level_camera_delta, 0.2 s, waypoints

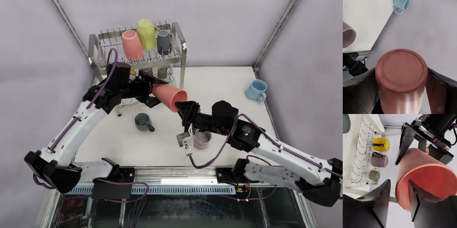R 13 517 321, -90 22 37, -17 -97 15, 29. L -45 511 399, 71 51 48, 21 -81 54, 68. Camera 848, -2 87 50, 100 2 0

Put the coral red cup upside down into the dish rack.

R522494479498501500501 L499496501503500499459
